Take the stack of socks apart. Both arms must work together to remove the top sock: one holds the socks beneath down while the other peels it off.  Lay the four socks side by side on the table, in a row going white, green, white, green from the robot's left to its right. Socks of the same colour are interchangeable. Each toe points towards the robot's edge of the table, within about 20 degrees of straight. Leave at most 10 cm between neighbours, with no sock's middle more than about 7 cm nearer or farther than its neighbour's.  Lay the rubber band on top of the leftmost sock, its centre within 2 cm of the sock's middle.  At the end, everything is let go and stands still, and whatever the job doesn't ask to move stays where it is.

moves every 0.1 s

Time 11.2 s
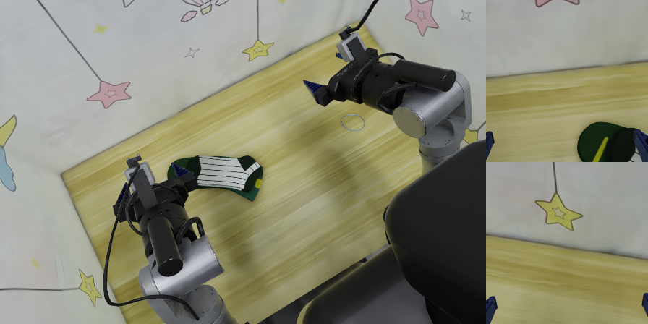C575 R547696361446558561575501566103e613693279 L453698298463559572590504543104e504694205

R498503496498502501500 L501505502499502498500
R495506493497504501500 L503509503497504497500
R489512484493508502491e500501496 L503519505494507494487e470492494
R486516478490511504491e498501495 L505526508492511492487e462489494
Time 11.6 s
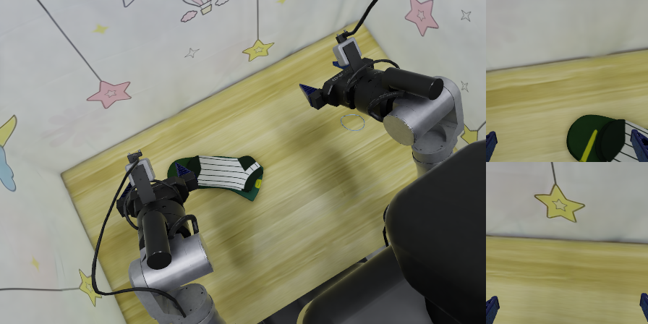C575 R546698359450561562580506559100e611693277 L455701300471563572593500537099e498692204

R483518474490511504487 L505532508490513491482
R482519473488512504492 L507532510490513490488
R481521472487513504488e487501491 L505532509490512490483
R481521473488513504492e496500500 L506532509490513489488
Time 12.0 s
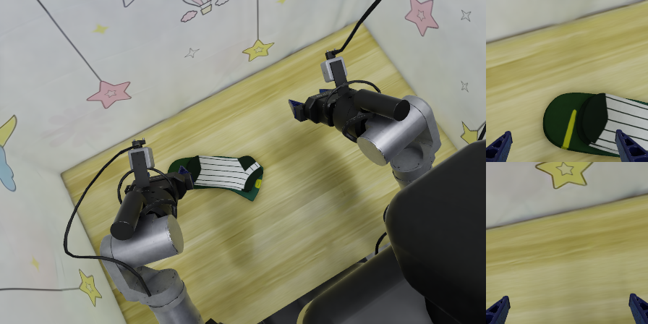C575 R539707347458569560590522538083e605694272 L458715305497576565598490516074e486688209

R482521473489512503488 L506533509490513489483
R482520473489513504492 L506533510490513489488
R488512483493507503488e502499510 L504520505493507494483e487490516
R495504494498500500492e509499517 L500507501497501498488e495496504
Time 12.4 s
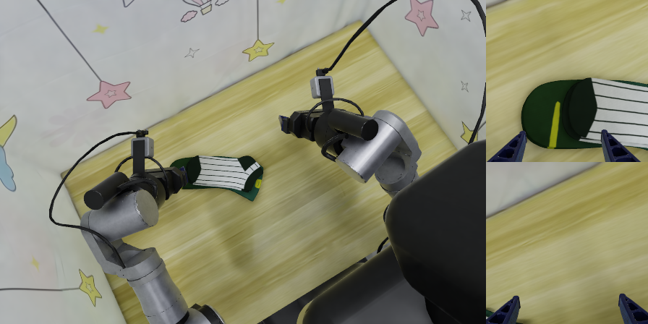C575 R533713339463574556593529522069e604694273 L460724308514581556598480505054e479683217

R494508491496505501495 L504514503496506495493
R492508489495506501500e497499505 L504514504496506495500e493493513
R489513482492508502500e494499504 L504520505493507494500
R493508490496505501493e499499507 L504514503495506496490e494491516
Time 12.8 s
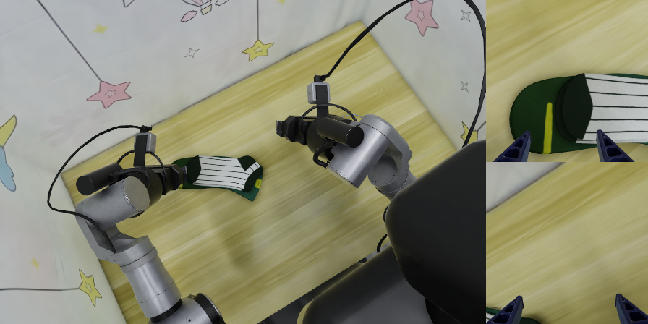C575 R531717335467577554594533511065e603693276 L462730310524583550596474497048e477680222

R489512483493507502493 L504518504494507494490
R494508490495506502495e497499505 L503513502496505495494e495491516
R489513483493507502500e495499504 L504517504494506494500
R494509491496505501492e498499508 L504512503496505496500e496488518
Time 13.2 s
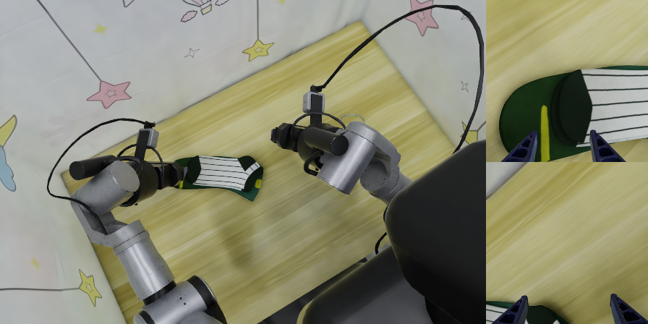C575 R527721330469581550593536498058e602693277 L463736311534584542594467490041e474675230

R488512483493507502493 L503510503496503496500
R494508490495506501495e496499505 L502506501498502498500e499494509
R496504493e502498513 L501502500e500498503
R494508491496506501500 L503506501498502498500
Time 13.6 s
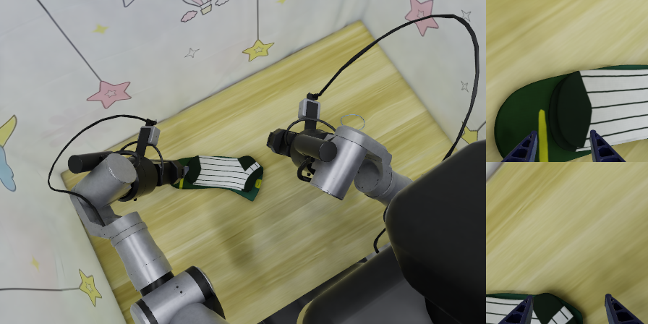C575 R525724326472583547592538489052e600692279 L464738312537584539593464488041e473673234

R492508489495506502493e497499505 L502506501e499494509
R489513482493507503493e495499504 L502502501
R495508491496505501495e498498507 Le500501499
R496504494e500498509 Le500501499
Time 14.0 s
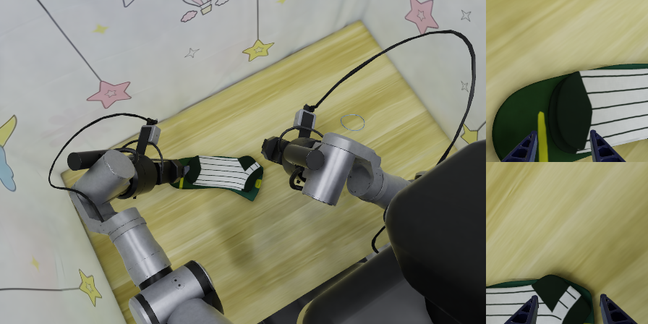C575 R522728321473586543589539478045e599692280 L464739312539584537592463487041e473671236

R493508490495506502500
R494509489495506502493e496498505 Le500501499
R491512484494507502493e494498505
R495507493497505500495e496498508 Le500501499
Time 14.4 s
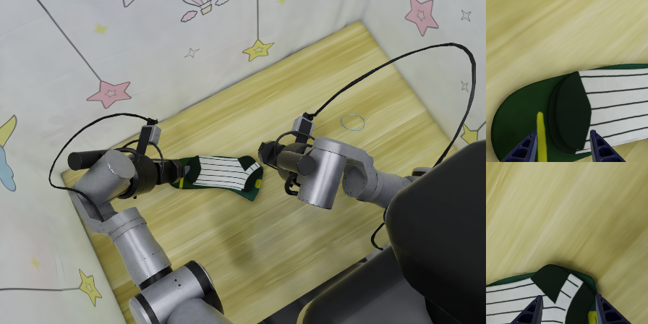C575 R519731316474588540586540467038e597691282 L464739312539584537592463487041e473671236

R491509487495505501500
R492509489494507502500
R491511486494507502493e496498506
R493509489495506502493e498497512
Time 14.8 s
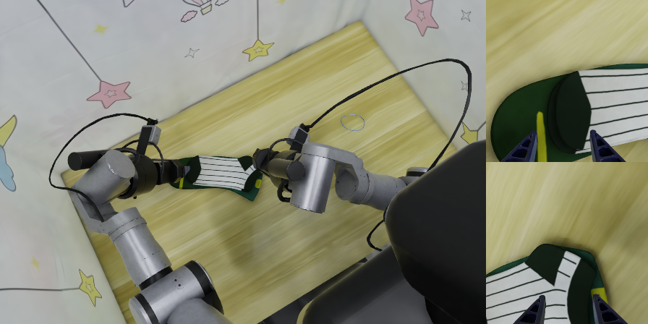C575 R516735311475591535581539456033e595691282 L464739312539584537592463487041e473671236

R494507492497504501500
R495506492496504501500
R495505493497503501500e499497511
R497504495498502501500e501496518
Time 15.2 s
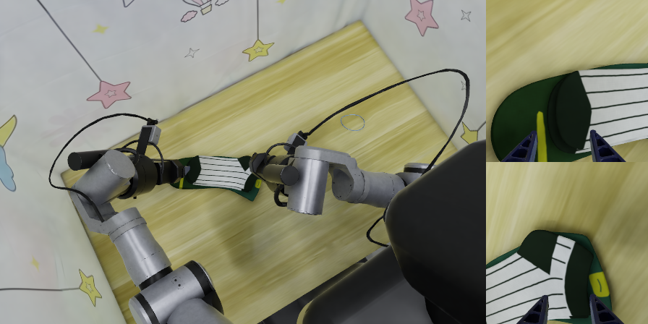C575 R514737308476592531578538450031e594690285 L464739312539584537592463487041e473671236

R498503498499501500500
R497503496498502500500
R497503495498503501500e499496512
R496503496498502501500e500494517
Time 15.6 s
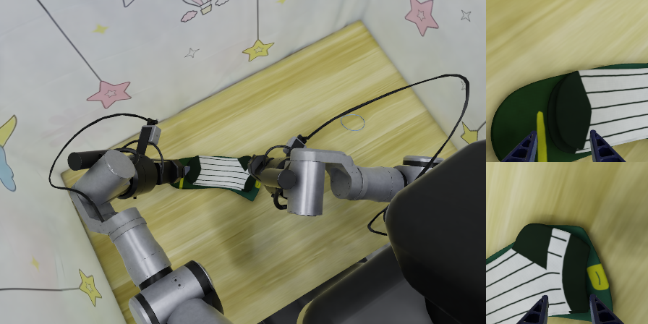C575 R513739306476592530575537446031e594689289 L464739312539584537592463487041e473671236

R498502499
hold
Re501498506
Re501498506
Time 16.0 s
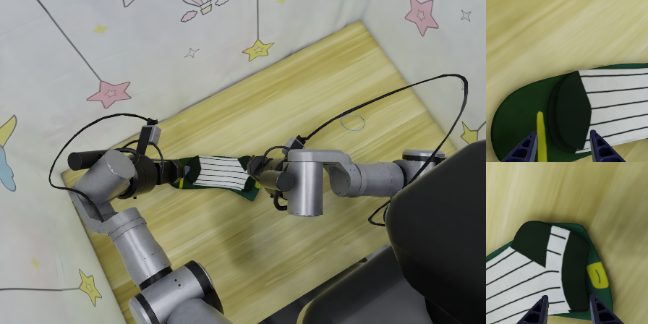C575 R512739306476593529576537446031e594688292 L464739312539584537592463487041e473671236

hold
hold
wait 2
L500504500
L499508500
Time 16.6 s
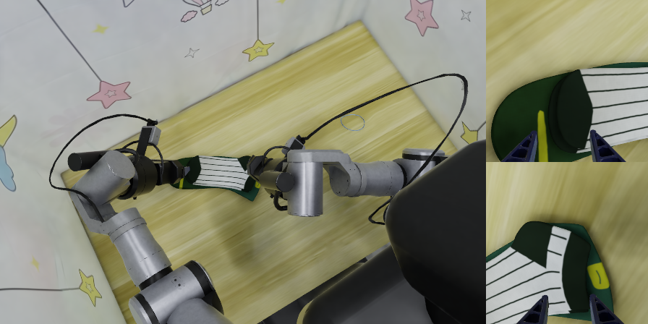C575 R512739306476593529576537446031e594688293 L464740312539584537592463488041e473671236

R500506501e502495514 L499514501501499500500
R500511500e503494516 L500518502
R501515502 L501517501
R499517499 L501512501
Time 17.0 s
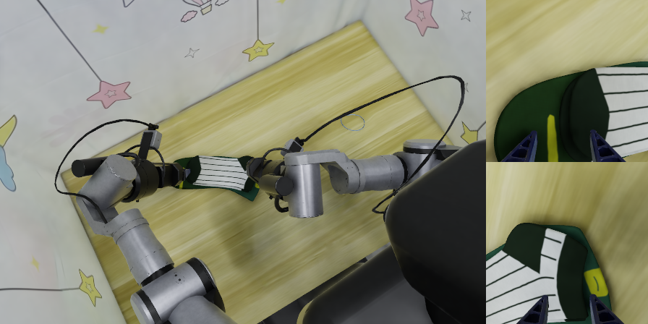C575 R512743306476592529576537446031e595686296 L463746312539584538592463488041e474671238

R501514501 L501508502
R501508500e501495511 L500506501
R500503500500501500478e500493514 L500503501
R500500502501500500478 L500502501
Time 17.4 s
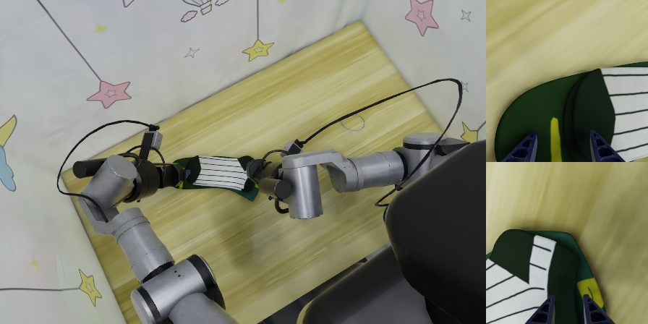C575 R512747306476593530575537445016e595685299 L463748312539584538592463488040e474670239

R500500500500499500479 L501502501
R500500500500500500491
R500499500500500500492
R500499500500500500492
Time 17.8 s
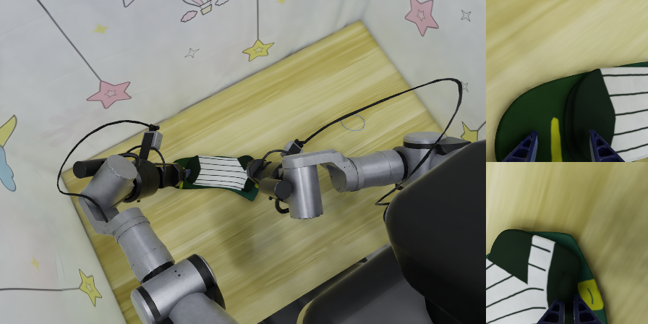C575 R512747306476593530575537446009e595685299 L463748312539584538592463488040e474670239

R500500499500500500492
R500500500
hold
R500494500e499494511
R501489499e498492514
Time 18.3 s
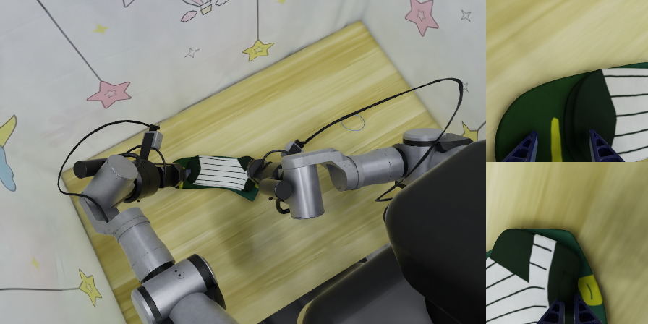C575 R512746306476593529575536445009e595684301 L463748312539584538592463488040e474670239

R503483501
R506481499
R511482500
R515486500
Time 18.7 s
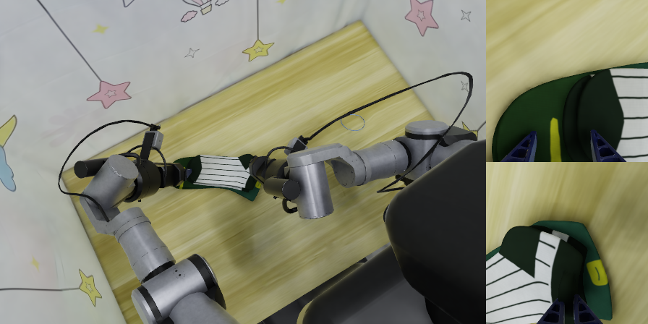C575 R513738305474592530575538446009e595682304 L464748313539584538592463488041e474670239

R517491499e509494513
R517496499e507492514 L496501499499499501494
R514500501501500497492 L494501498499499502494
R515502500500500497492 L493502498500499506494
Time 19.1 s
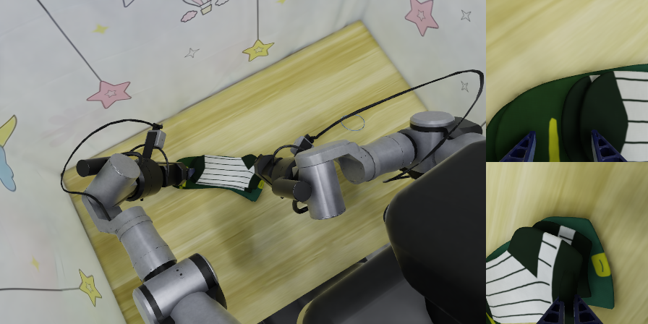C575 R516733305472591530574540446009e597680308 L466748313540583538592462488042e475671239

R516502500500500496492 L492503498501499509504
R516502500500501496492 L491503498501500510500
R508499500e502493510 L494503498501500509500
R505496499e502491512 L498502498500500508500
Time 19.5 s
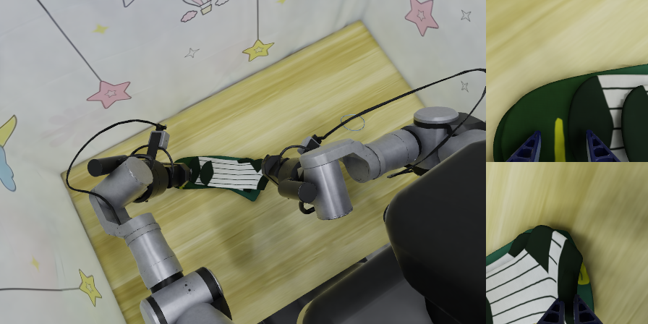C575 R520734305476592529575537445009e599679310 L464749313531587539595471488035e477676234

R503497501 L498502498500500506500
L498502498501501511500
L499503498502500517500
Re499495506 L500503498501500511500
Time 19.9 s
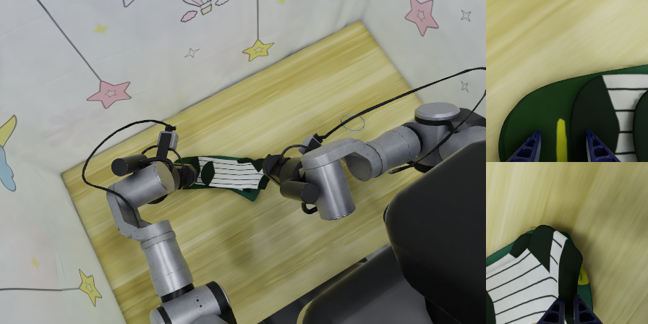C575 R521733305476592530575537446009e599678311 L464749313515590541599488488035e480681228

Re499495506 L500501498500501503500
L500501497
L500501497
L500501498
L500501498
L500501498
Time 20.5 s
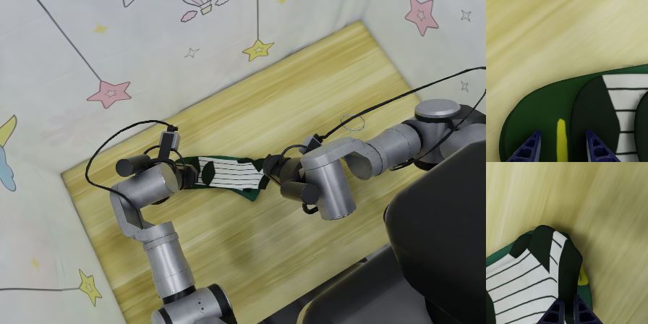C575 R521733305476592530575537446009e599677312 L464749313514590541599490488035e481681227

L500501498
L500501498
hold
hold
R500501500499497499492
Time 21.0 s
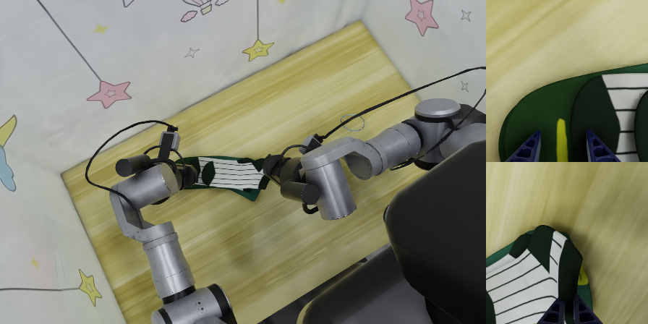C575 R521733305476592529576537446009e599676313 L464749313514590541599490488035e481681227

R501501500499495499492
R502503503500490499492
R503504502499485498492
R504505503499483497492e509486516
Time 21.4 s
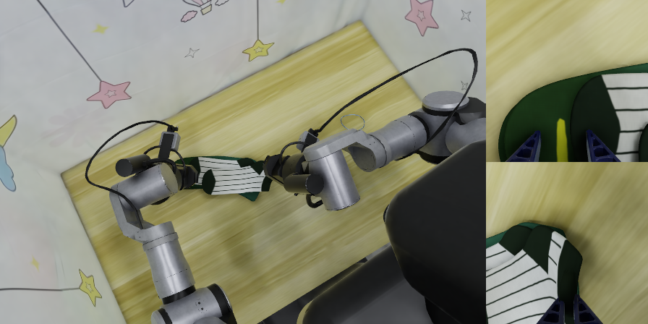C575 R522734305473594523585534460009e602674316 L464749313514590541599490488035e481681227

R504505504499483497492e508486515
R505506504500483497492
R505506503500483497492
R504506503500482497492
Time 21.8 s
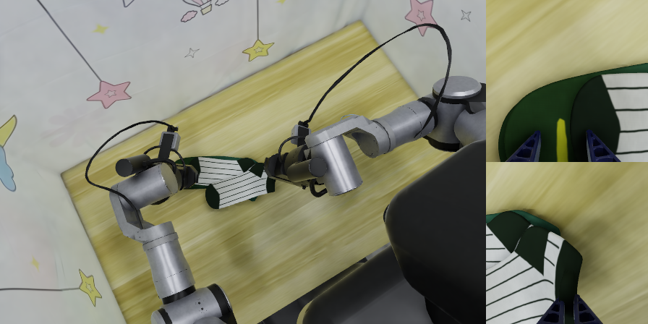C575 R524736305472595515594530483009e604669321 L464749313514590541599490488035e481681227

R504506504500482497492
R505506504500483497492
R505506504500483497492
R504506504500482497492
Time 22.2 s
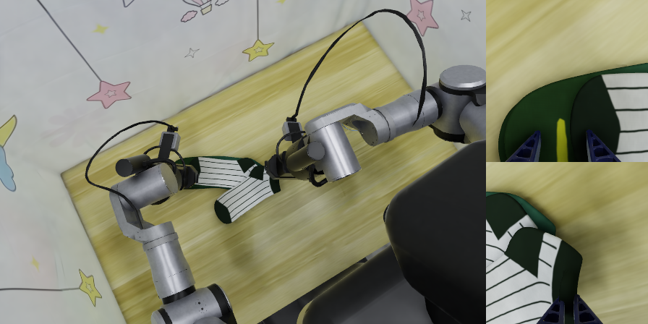C575 R525739306473596507596526509009e605665324 L464750313514590541599490488035e481681227

R504506504501482497492
R505506504501483497492e498498501
R505506503501483496492e497499500
R505506503501483496492
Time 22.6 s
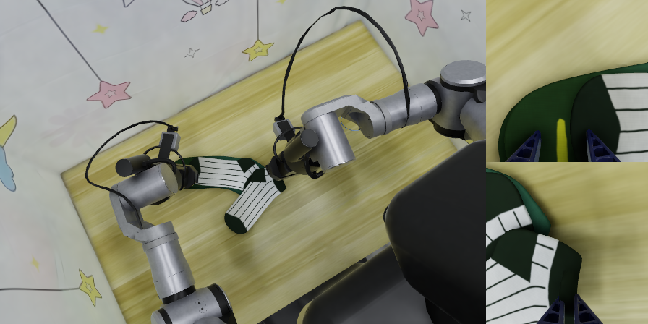C575 R527741307477597502591521535009e605663325 L464750313514590541599490488035e481681227

R504505502501482497492
R504504503502482498492
R505504504502482498492
R505504503502482497492
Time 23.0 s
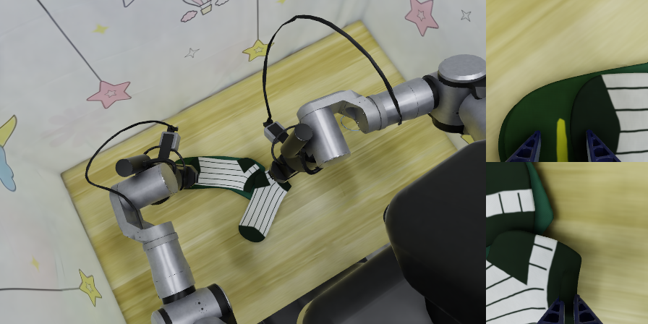C575 R529743308480598498579518559009e603660327 L464750313514590541599490488035e481681227

R505503503502483497492
R504502502501482498492
R504503502501482499492
R504503504502483499492e500501500
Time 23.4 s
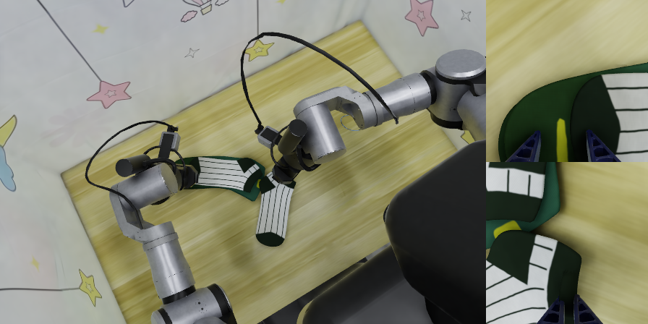C575 R530743308483598495561514578009e601658328 L464750313514590541599490488035e481681227

R505503503501482499492e500501499
R505503501501482499492
R505503502501482499492
R505503503501482499492
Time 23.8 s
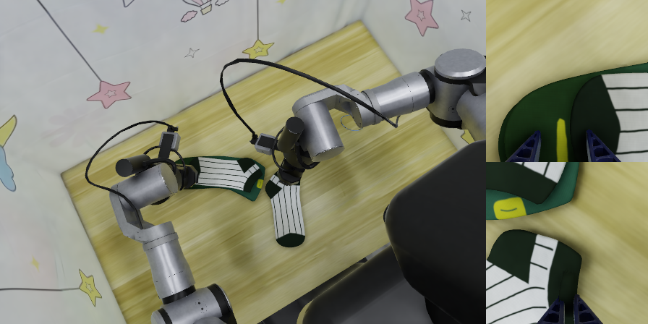C575 R532745309486599492537513592009e600658328 L464750313514590541599490488035e481681227

R505504504501483500492
R505505503501483500492
R505505503501484499492
R503504502501489500492
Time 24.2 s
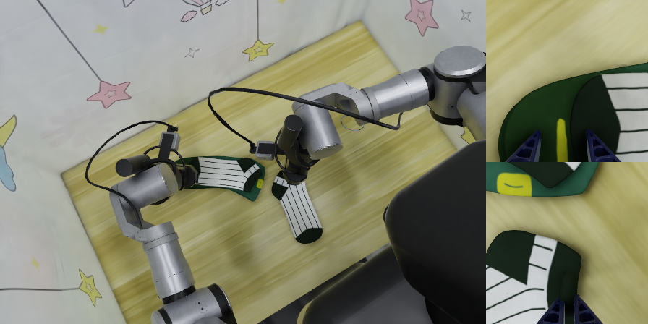C575 R534746310488599490515511598008e600657329 L464750313514590541599490488035e481681227

R502504501501491500492
R503505501501489500492
R503505502501490500492
R502504501501492500492
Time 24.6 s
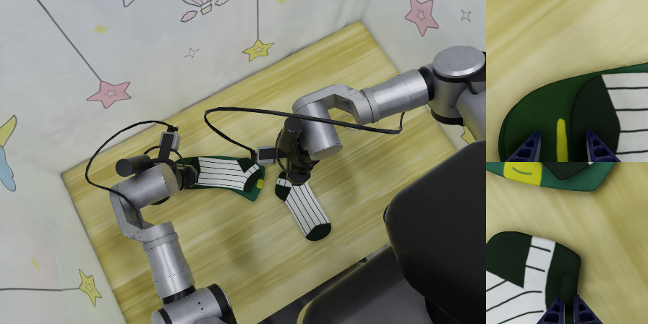C575 R535748310489599490501510599008e600656329 L464750313514590541599490488035e481681227

R501503501501493499492
R500502500500496500492
Re501505498
hold
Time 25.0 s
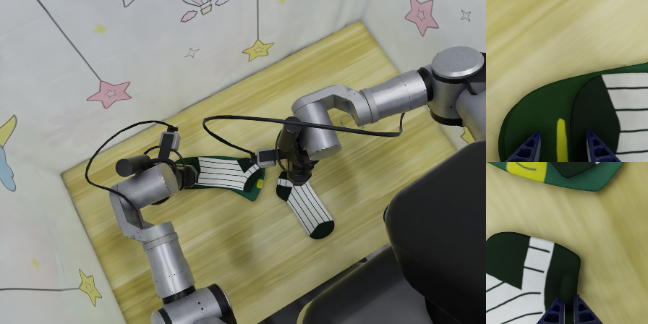C575 R535748310490599490497510599008e600657329 L464750313514590541599490488035e481681227

hold
hold
hold
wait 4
R500500500500500500514 L500496500
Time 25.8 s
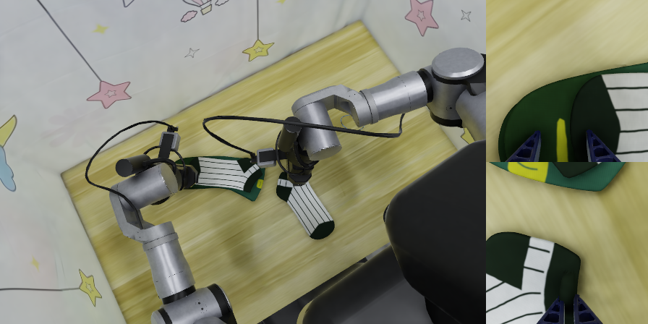C575 R535749310490599490496510599009e600657328 L464749312514590541599490488035e480681227

R500500500500500500508 L500492500
R500499500500500500518 L502486500501503501500
R500497500500500500511 L503481503502505503500
R501490501500501500507 L507481506503510505500
